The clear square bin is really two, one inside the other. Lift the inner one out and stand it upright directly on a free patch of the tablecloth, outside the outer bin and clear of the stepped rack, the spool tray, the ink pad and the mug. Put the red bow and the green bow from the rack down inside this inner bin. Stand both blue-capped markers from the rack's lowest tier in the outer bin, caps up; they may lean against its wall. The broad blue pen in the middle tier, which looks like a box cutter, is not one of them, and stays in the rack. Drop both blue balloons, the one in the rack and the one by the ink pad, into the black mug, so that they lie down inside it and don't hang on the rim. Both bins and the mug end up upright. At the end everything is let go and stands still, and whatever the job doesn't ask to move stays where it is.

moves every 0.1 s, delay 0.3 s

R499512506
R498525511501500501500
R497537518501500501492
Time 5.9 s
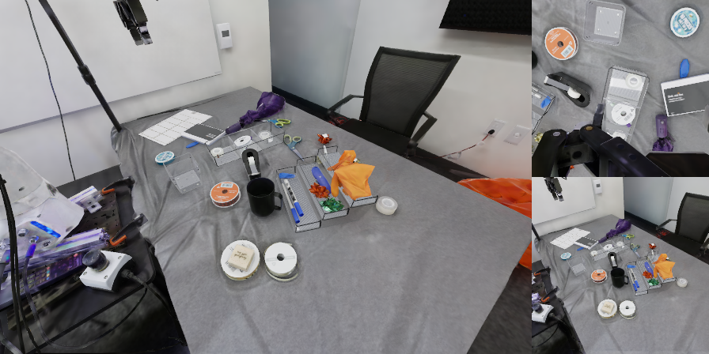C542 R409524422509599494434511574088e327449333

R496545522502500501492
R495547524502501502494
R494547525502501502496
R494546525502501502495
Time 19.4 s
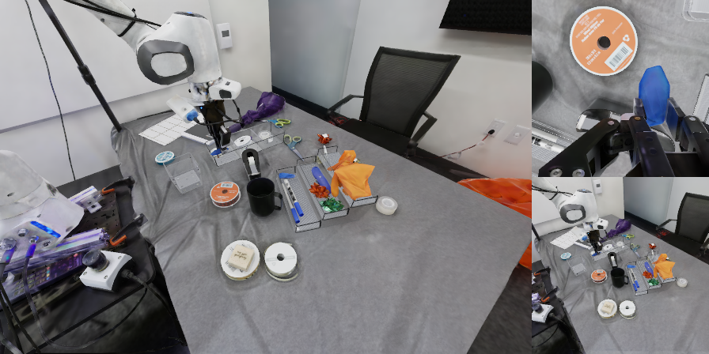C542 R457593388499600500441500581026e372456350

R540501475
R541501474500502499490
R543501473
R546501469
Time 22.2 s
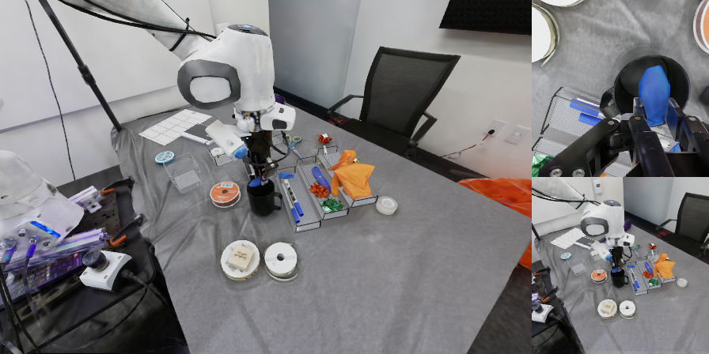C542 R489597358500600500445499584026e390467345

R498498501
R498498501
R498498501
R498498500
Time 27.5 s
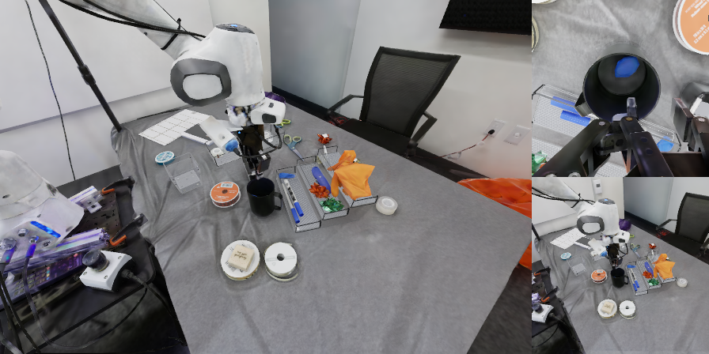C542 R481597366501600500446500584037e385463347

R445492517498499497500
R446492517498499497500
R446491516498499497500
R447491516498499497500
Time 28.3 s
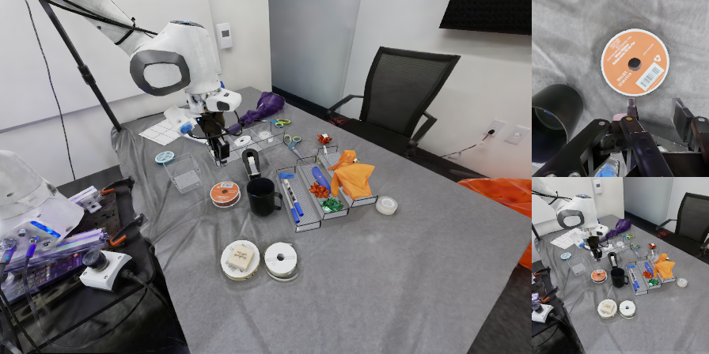C542 R453596380500600496446503584037e369455349

R449492516498499496495
R450492516499499496500
R450492516499499496500
R450492515499499496500
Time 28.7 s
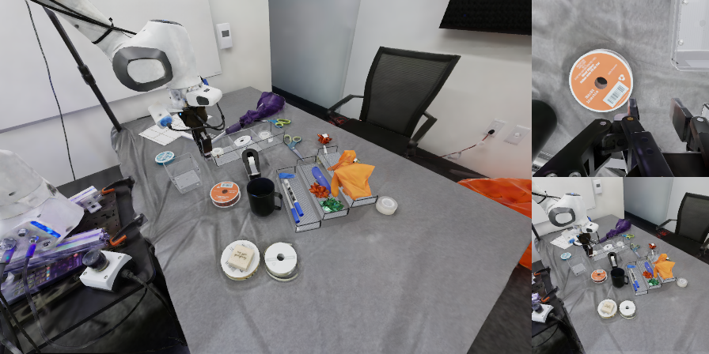C542 R439595387501600494446505584032e361452349

R451493514498499496500
R454494513498499496500
R460496510498499497500
R466497507499499497500
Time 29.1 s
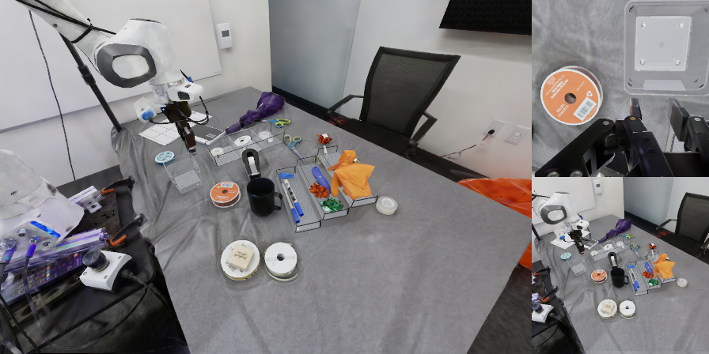C542 R426595394502600493446507584032e354450348

R473498503499499497500
R478498501499499497500
R484501499499499497500
R488503498
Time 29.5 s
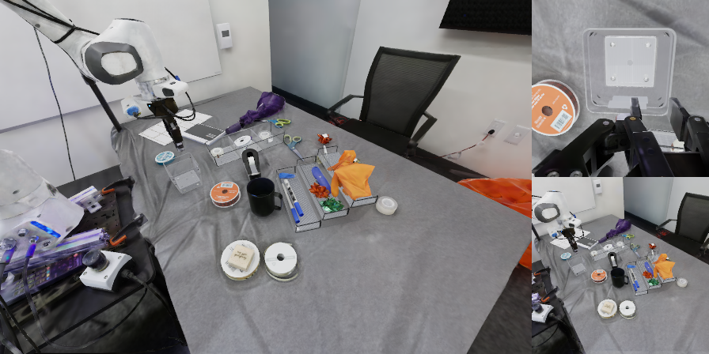C542 R415595399503600492446508584032e349449348

R491505497
R492506496
R493508497
R493509498
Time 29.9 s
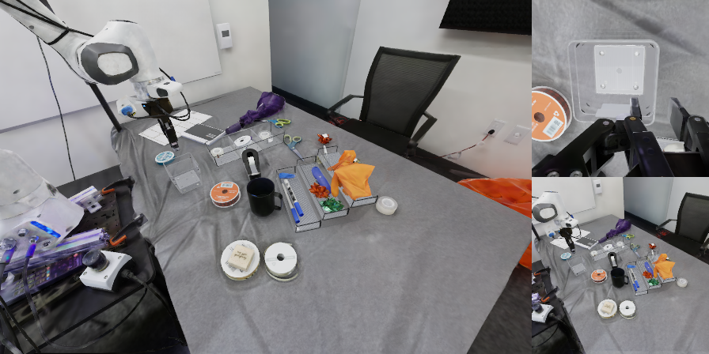C542 R412596400504600491446509584032e348449348

R494508498
R495506498
R496504497
R497503497
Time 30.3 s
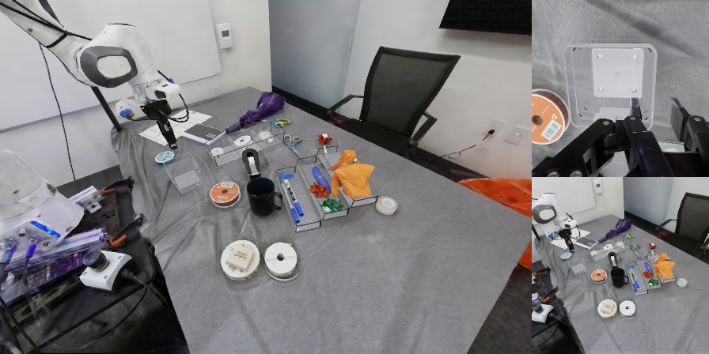C542 R411597400504600491446510584032e349449348

R497502497
R497502497
R498501497
R500499498
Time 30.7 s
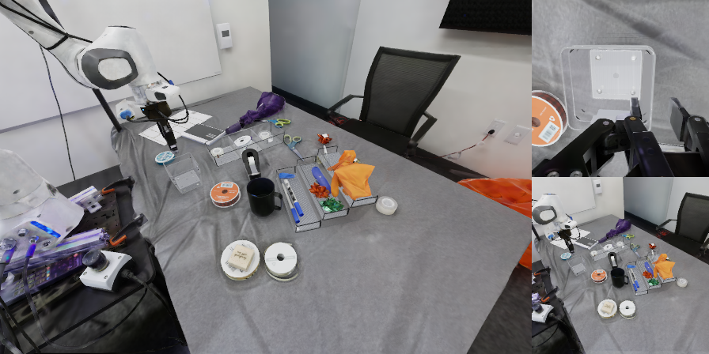C542 R410598400505599491446510584032e349449349

R501498498
R502498499
R502498499
R501498499
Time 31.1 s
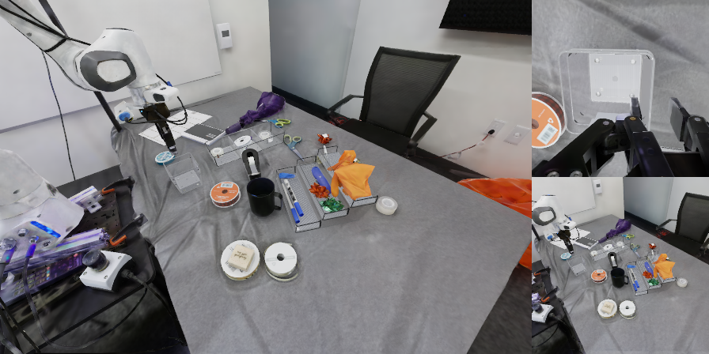C542 R409599400505599491446510583032e349449349

R501498499
R500498499
hold
hold
hold
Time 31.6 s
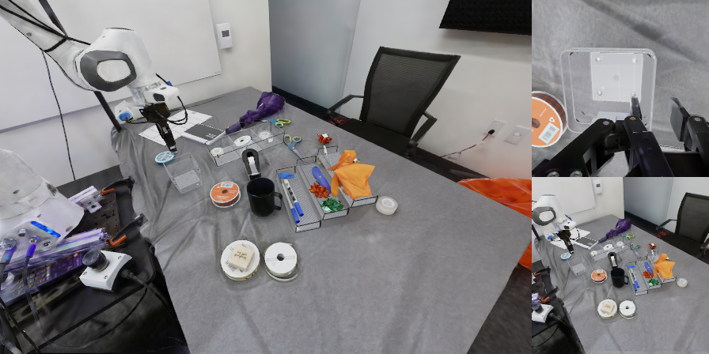C542 R410598400506599491446510583032e349449349

hold
hold
hold
hold
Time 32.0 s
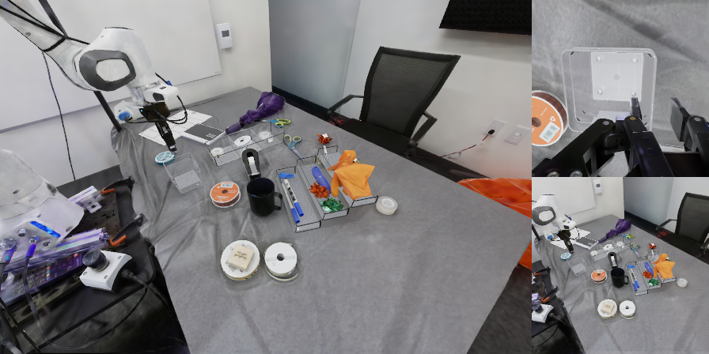C542 R410598399506599491446511583032e349449349

R501508501
R501514501
R501517502
R501520503
R500520504
R500519504
R501516504
R501515504
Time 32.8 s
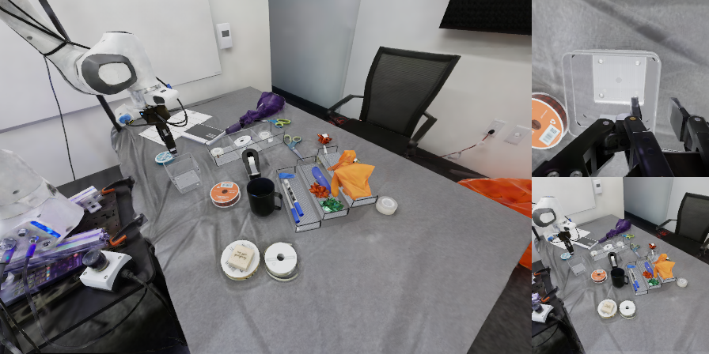C542 R410601399507599490445512583032e351450350

R501515504
R501516504
R501514503
R502512503
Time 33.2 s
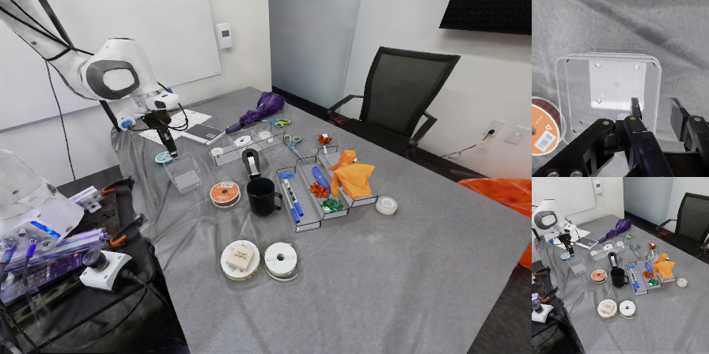C542 R409604399506599490445512583032e354451351

R503509503
R503507504
R503506504
R503506504
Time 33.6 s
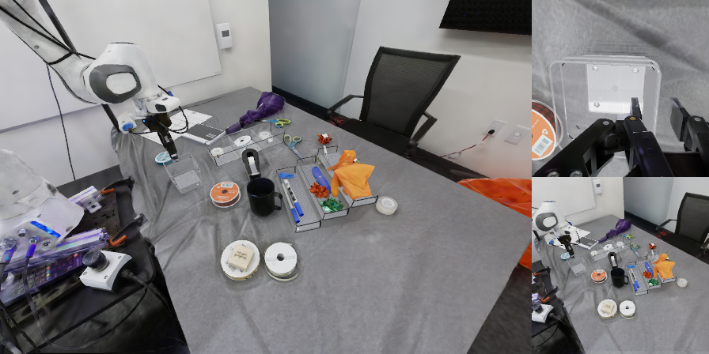C542 R409606398506599490445512583032e356451352

R503506503
R503505503
R503503502
R502501502
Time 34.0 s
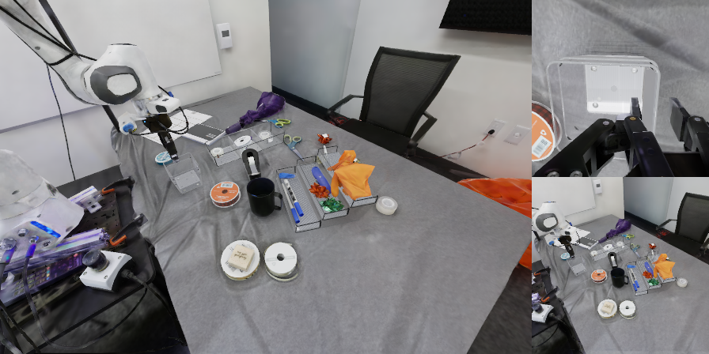C542 R409607399506599491445511583032e357452353

hold
hold
R499498500
R498499500
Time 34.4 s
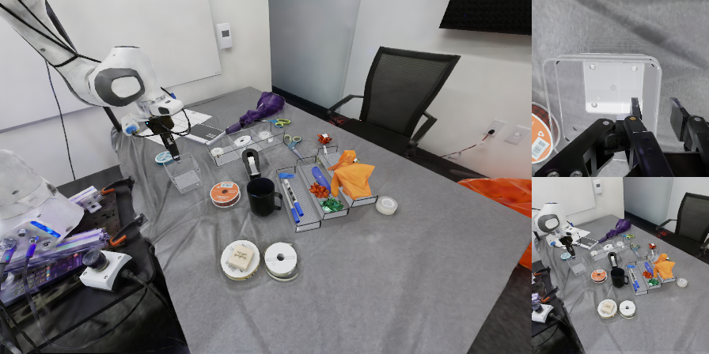C542 R410608399505599491446510583032e359452353

R498499500
R498499500
R499499499
R499499499
R499499498
R499499498
R499499498
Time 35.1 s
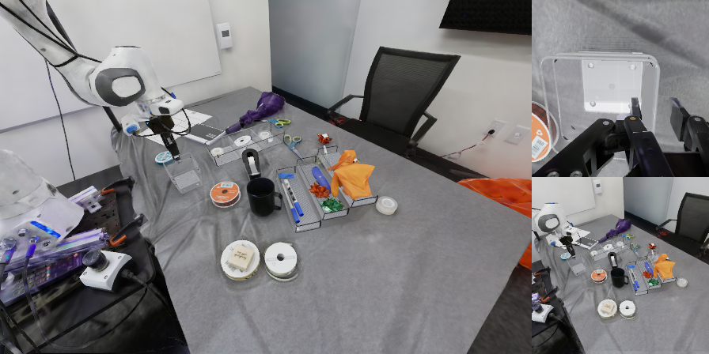C542 R409608400506599491446510583032e359452353

R499499498
R499499499
R499499499
R499498499
R500498499
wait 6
R500501499500499500468
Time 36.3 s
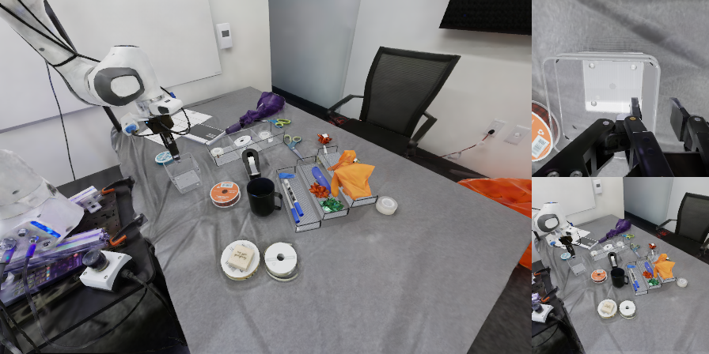C542 R410608400506599491446511583032e358452353

R500501499500499500468
R500501499500499500471
R500500500500499500481
R500500500500499500490
hold
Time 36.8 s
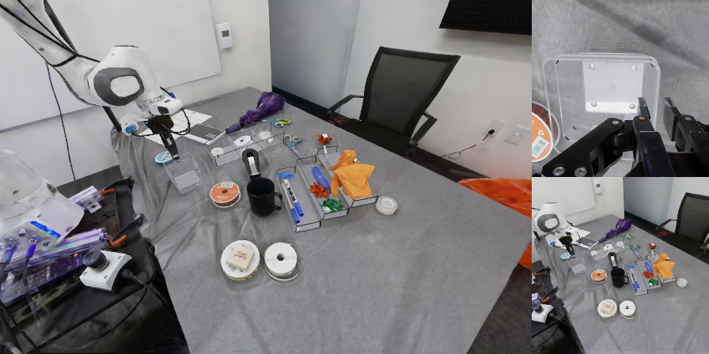C542 R409608399506599491446511583011e358452353

hold
hold
hold
hold
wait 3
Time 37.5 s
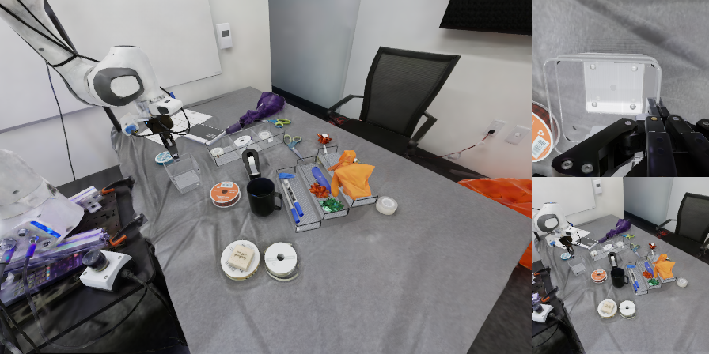C542 R409608399506599491445511583003e358452353

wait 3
R501488500
R501476500
R500461500
R498449500
R496448500
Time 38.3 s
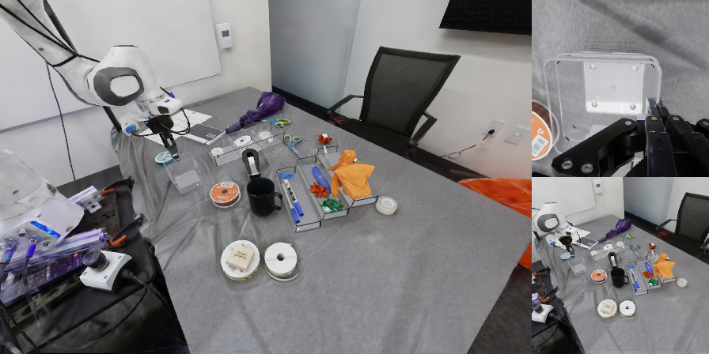C542 R410607399506599492444510583003e356451352

R494452500
R494468499
R493483499
R494494499
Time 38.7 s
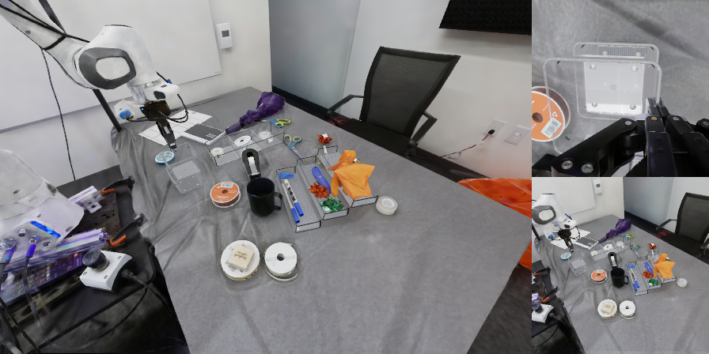C542 R411593400507599491445511582003e346449347

R494499500
R495500501
R496500501
R497499502
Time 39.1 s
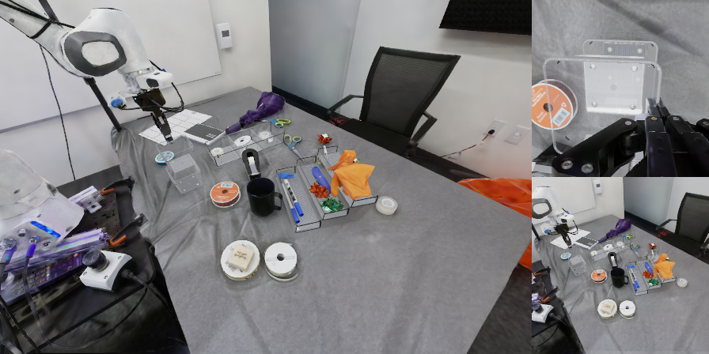C542 R411589399508599491444512582003e340448343

R498499502
R499499502
R501498502
R502498502
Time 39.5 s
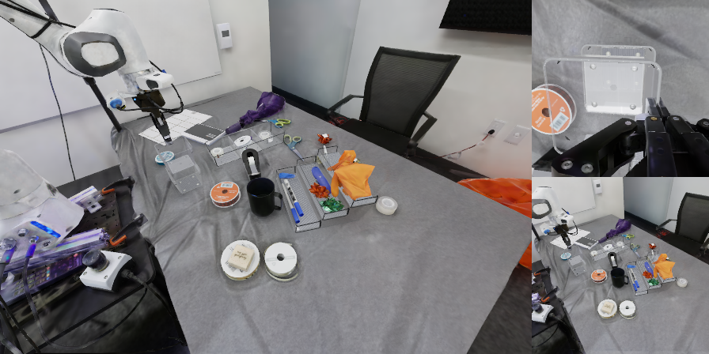C542 R409590399506599491445511583003e340448343

R502498501
hold
hold
hold
